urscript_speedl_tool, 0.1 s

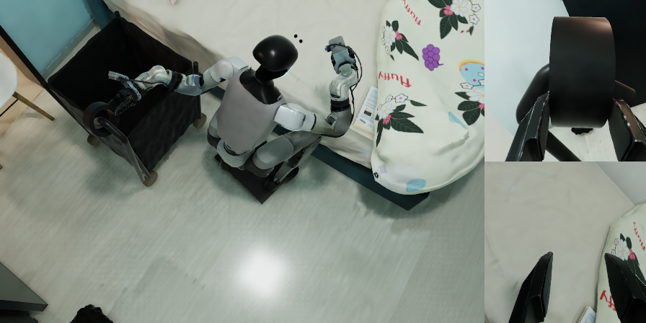R 351 1298 930, 1 40 92, 90 -40 17, 46. L -457 1294 684, -64 -10 -76, -71 45 53, 45. Camera 2068, -1 93 36, 100 1 0

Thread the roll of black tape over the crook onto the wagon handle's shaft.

speedl(in_tool([0.000, 0.000, 0.000, 0.00, 0.00, 0.00]), a=5) # right
rq_move(102) # right
speedl(in_tool([0.007, -0.041, -0.001, 0.25, -0.02, -0.68]), a=5) # left
rq_move(255) # left
